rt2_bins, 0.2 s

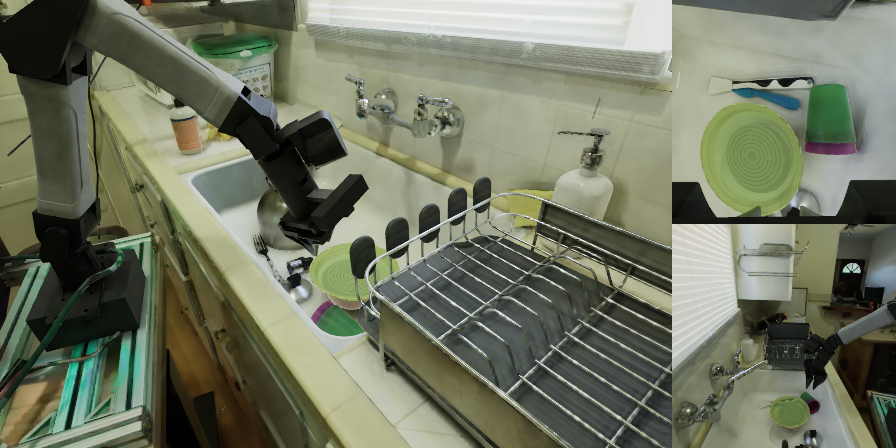R 392 -67 14, 39 -10 -92, -81 -51 -29, 33. Camera 268 -619 419, 23 81 -54, 95 -31 -5

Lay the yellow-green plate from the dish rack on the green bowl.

1 128 128 128 128 128 128 140
